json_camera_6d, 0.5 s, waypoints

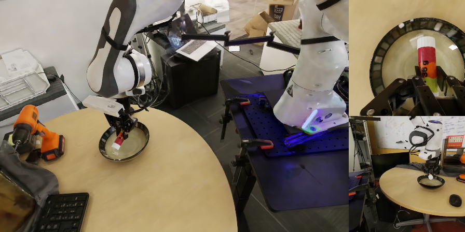R -199 71 741, -6 87 49, -90 -26 36, 29. Camera 641, -9 -71 -70
{"arm": {"position": [-0.199, 0.071, 0.741], "rotation": [-0.441, 0.421, -0.793, -0.896, -0.261, 0.359], "gripper": 0.029}}

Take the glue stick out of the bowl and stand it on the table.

{"arm": {"position": [-0.177, 0.055, 0.721], "rotation": [-0.464, 0.494, -0.735, -0.886, -0.262, 0.383], "gripper": 0.000}}
